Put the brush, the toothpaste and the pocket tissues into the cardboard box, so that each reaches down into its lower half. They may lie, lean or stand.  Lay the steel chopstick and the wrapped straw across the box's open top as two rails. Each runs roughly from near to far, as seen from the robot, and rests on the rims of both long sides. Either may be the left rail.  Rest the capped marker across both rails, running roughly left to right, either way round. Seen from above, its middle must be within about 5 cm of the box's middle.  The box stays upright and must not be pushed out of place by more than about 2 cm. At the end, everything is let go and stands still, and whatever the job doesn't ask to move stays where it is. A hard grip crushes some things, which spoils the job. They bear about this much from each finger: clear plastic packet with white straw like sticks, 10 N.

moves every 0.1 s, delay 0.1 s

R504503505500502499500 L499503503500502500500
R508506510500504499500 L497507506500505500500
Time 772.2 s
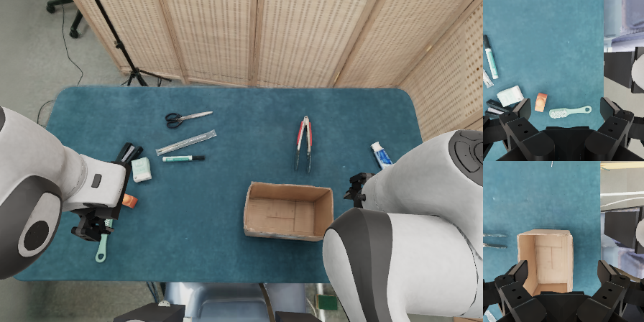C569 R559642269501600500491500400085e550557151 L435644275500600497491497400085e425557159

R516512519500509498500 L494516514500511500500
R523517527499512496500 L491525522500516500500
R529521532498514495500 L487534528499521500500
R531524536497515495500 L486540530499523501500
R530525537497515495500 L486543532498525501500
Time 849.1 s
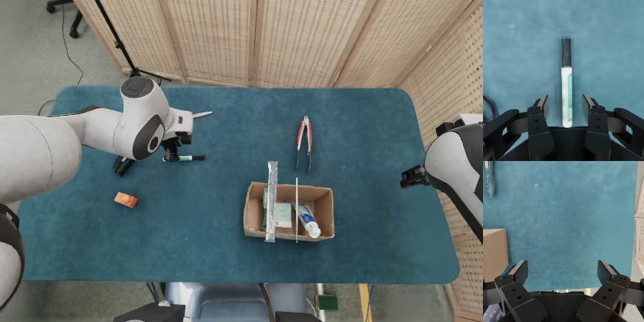C569 R609653289500600499600499492085e559549189 L449703334502600499503499400042e422568246

L498517497500499503500
L498515497501499503500
L498513498501499503500
L498513499
L498512499
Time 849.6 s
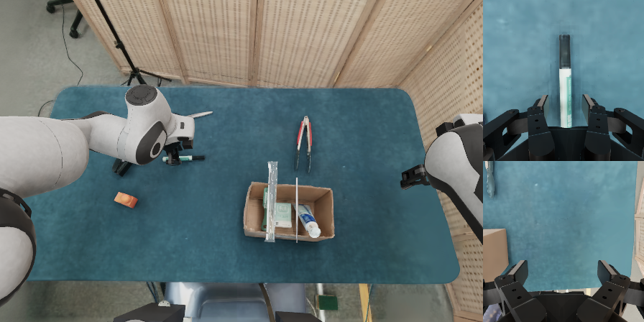C569 R609653289500600499600499492085e559549189 L449708334502600499503499400042e422571249

L498512500
L498509500
L498509501
L498509501
L498507501
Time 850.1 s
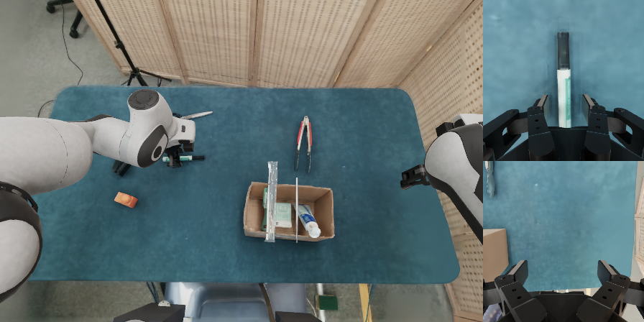C569 R609653289500600499600499492085e559549189 L449712333502600499503499400042e422572250

L498505501
L498503502
L498502502
L499501502
hold
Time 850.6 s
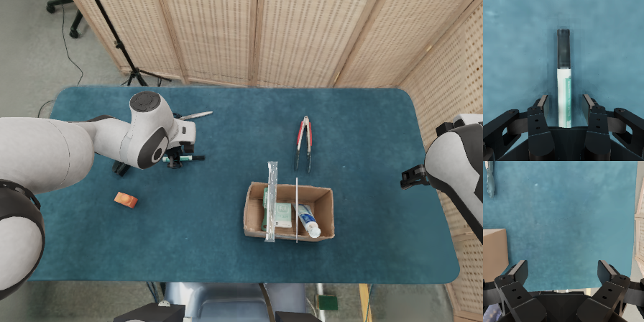C569 R609653289500600499600499492085e559549189 L449713333501600500503500400042e422573251

hold
hold
hold
hold
L500500500500500500460
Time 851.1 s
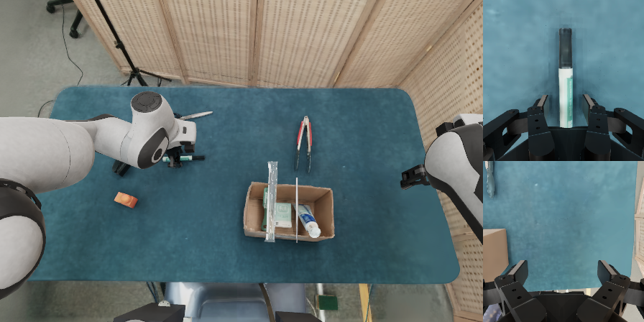C569 R609653289500600499600499492085e559549189 L449713334500600500504500400042e422573251

L500500500500500500460
L500500500500500500461
L500500500500500500470
L500500500500500500480
L500500499500500500484
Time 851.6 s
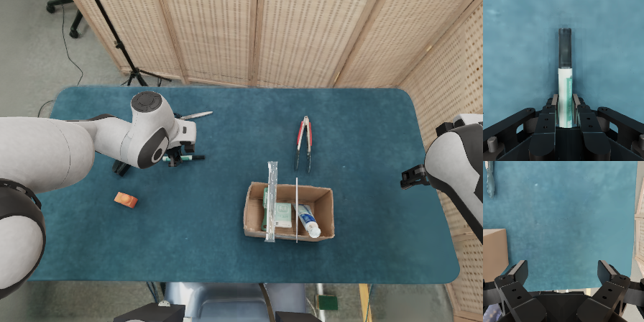C569 R609653289500600499600499492085e559549189 L449713334500600500504500400016e422573251

L500500499500500500484
L500500499500500500484
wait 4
L500494499
L500487499
L502469498
L503450497
L512436490
L520429481498501501490
L526437472498502502490
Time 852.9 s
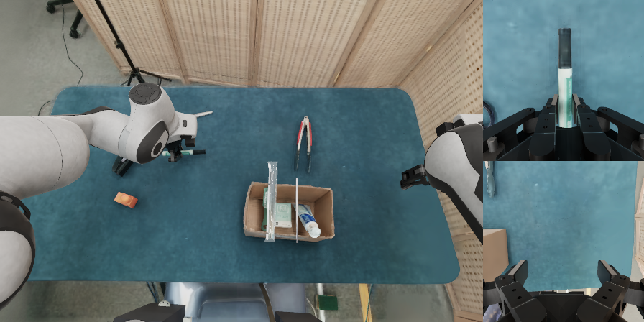C569 R609653289500600499600499492085e559549189 L451703336500600502504502400016e423569247

L528448466497502502490
L528459462497501502490
L527466462497501501490
L527468463497500501490
L527468464497500502490
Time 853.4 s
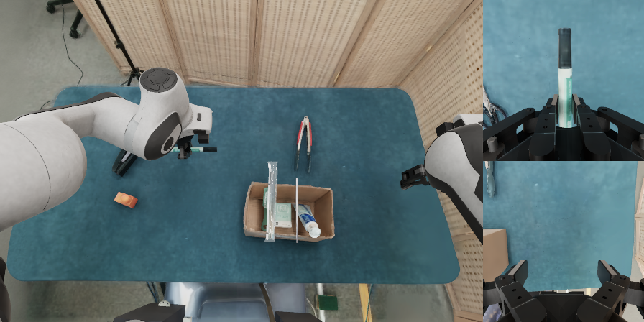C569 R609653289500600499600499492085e559549189 L464686329497600502500502400016e429560234

L527467465497500502490
L527466466497500502490
L527466465497500502490
L527467465497500502490
L528469465498500502490
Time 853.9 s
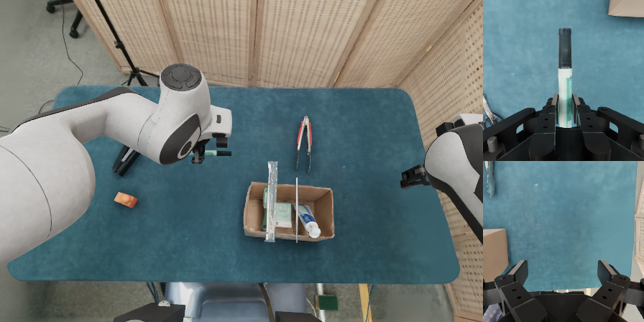C569 R609653289500600499600499492085e559549189 L476675321495600502499502400016e433556226

L529471464498500502490
L530474464497500502490
L530476463497500502490
L531479463497501502490
L532480464497501502490
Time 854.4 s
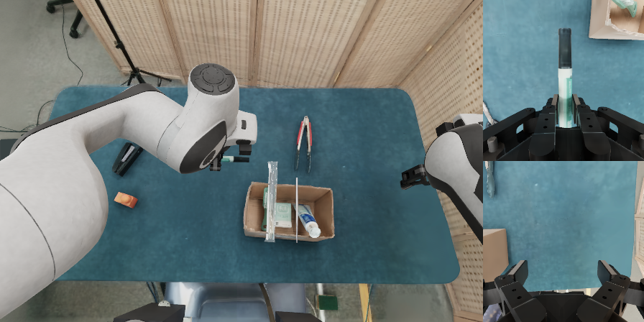C569 R609653289500600499600499492085e559549189 L487667313492600503497502400016e437554219

L533482465497500502490
L534483465497500502490
L535485466497500502490
L536487467497500502490
L536490467497500502490
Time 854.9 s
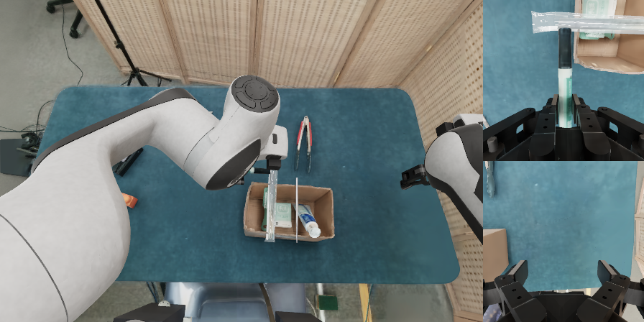C569 R609653289500600499600499492085e559549189 L501662303490599503495503400016e440553215

L536492468497501502490
L535494469497501503490
L535496470497501503490
L536498471497501504490
L536500473497501504490
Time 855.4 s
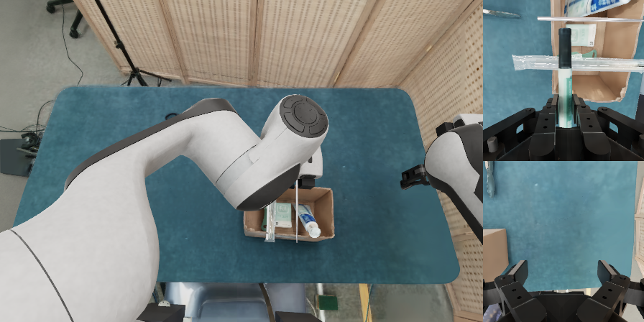C569 R609653289500600499600499492085e559549189 L516660293489599504494503400016e442553214

L536504474497501504490
L534507476496501503490
L525507482496501503490
L516512488496501503490
L508516492497501503490
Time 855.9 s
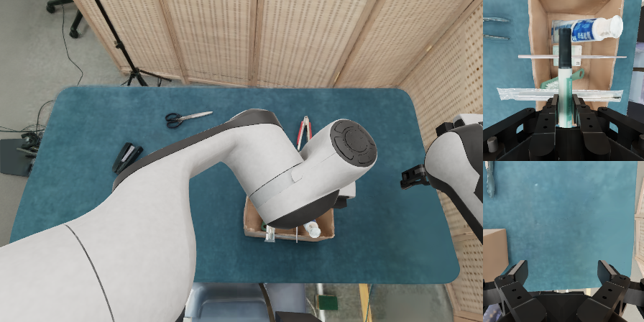C569 R609653289500600499600499492085e559549189 L528662284487599504493503400016e445555218

L504517494497500502490
L504516494497500502490
L505514495
L505509496
L504508497e505502503
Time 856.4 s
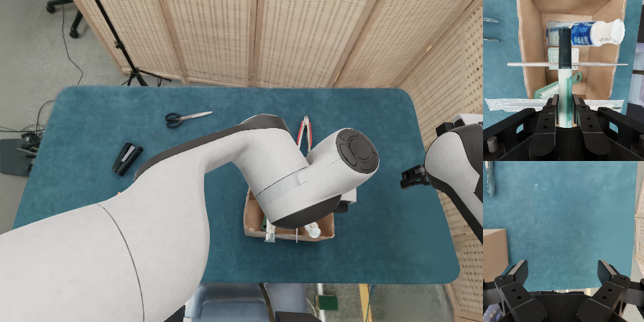C569 R609653289500600499600499492085e559549189 L530667283485599502493501400016e447557222

L503507498
L502508498
L501509498
L501508498
L500506498
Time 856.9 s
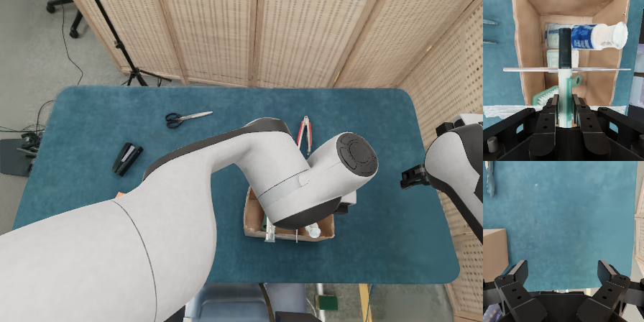C569 R609653289500600499600499492085e559549189 L531670283485599501493500400016e448558224

L499504498
L499502498
L499501498
L499501498
L499500498
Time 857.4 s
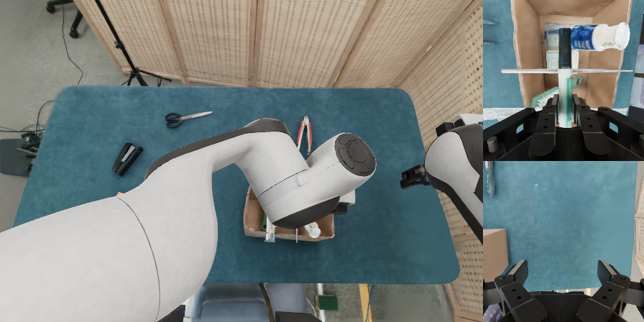C569 R609653289500600499600499492085e559549189 L531671283485599501493500400016e448558224

hold
hold
hold
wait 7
L499500499500500500514
L499500499500500500512
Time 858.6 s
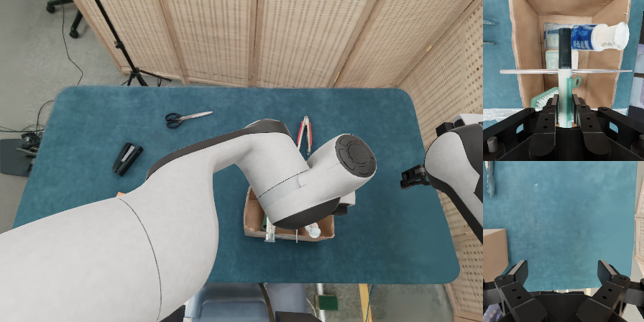C569 R609653289500600499600499492085e559549189 L531672282485599501493500400016e448558224

L499499499500500500512
L499499500500500500505
hold
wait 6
L500493500
L500488499
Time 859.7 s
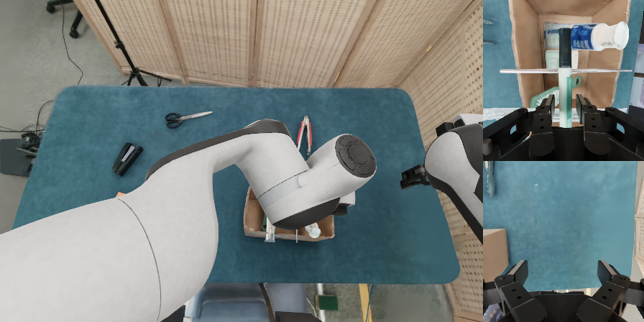C569 R609653289500600499600499492085e559549189 L531671282485599501493500400028e448558224

L499471499
L498456499
L490441500
L481432501
L473435502499500499540
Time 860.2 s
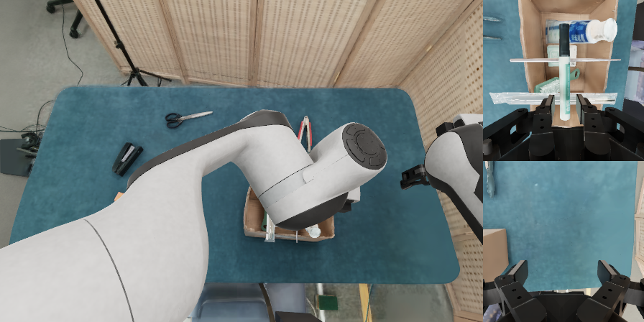C569 R609653289500600499600499492085e559549189 L528660283484599501493500400028e446555217

L469440501500500499540
L475456500499500499540
L481470499499500499540
L490486498498500499537
L497497497498500499528
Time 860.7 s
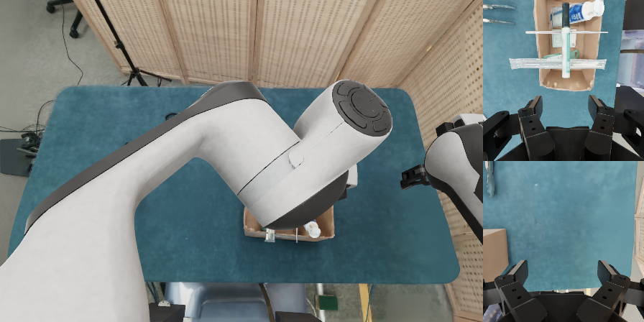C569 R609653289500600499600499492085e559549189 L519640284484599503493502400062e442551203

L500503497498500499519
L501505498498500499510
L502504498
L502503499
L502502499
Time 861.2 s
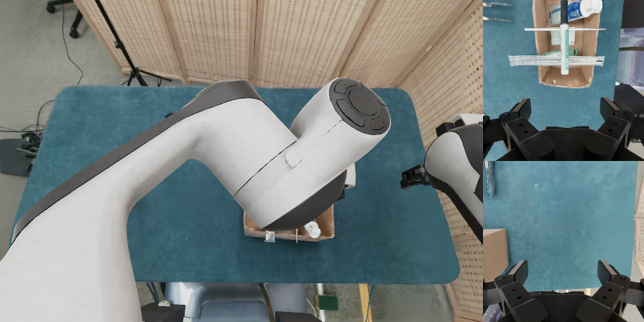C569 R609653289500600499600499492085e559549189 L518640283483599502492501400085e442551202

L502502500
L502501501
L502501501
L502501501
L502501500
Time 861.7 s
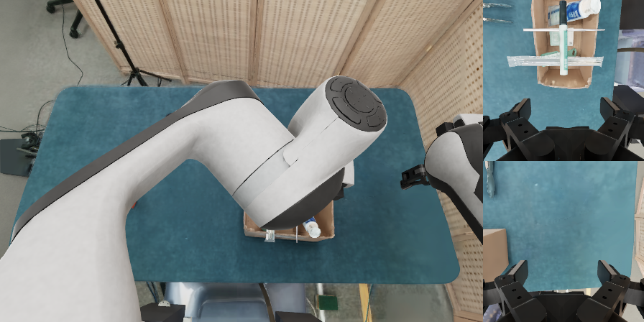C569 R609653289500600499600499492085e559549189 L518640283484599501493500400085e442551202

L502501500
L502501501
L502501501
L501501501
L501500501
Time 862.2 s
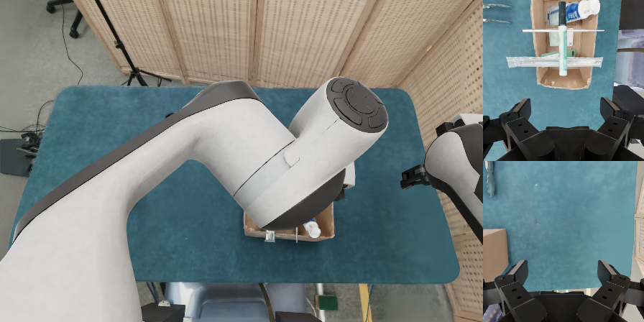C569 R609653289500600499600499492085e559549189 L518640283484599501492500400085e442551202

hold
hold
hold
hold
hold
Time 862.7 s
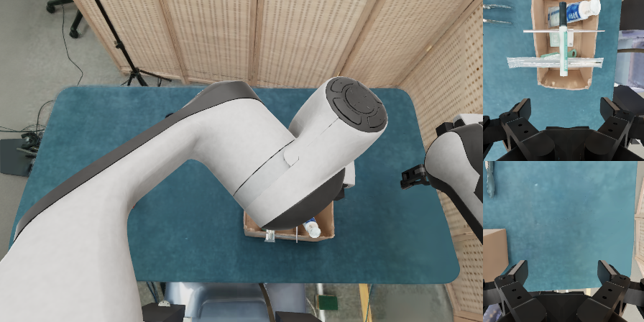C569 R609653289500600499600499492085e559549189 L518640283485599501492500400085e442551202

hold
hold
hold
hold
hold
